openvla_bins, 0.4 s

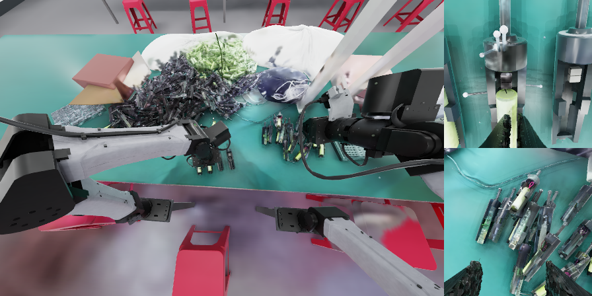R 279 -69 397, -7 -26 96, 99 -17 3, 46. L -54 62 547, 7 37 93, 99 -16 -2, 8. Camera 563, -3 -39 -92

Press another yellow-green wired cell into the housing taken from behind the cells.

128 128 128 128 128 128 124 127 128 126 131 131 127 20
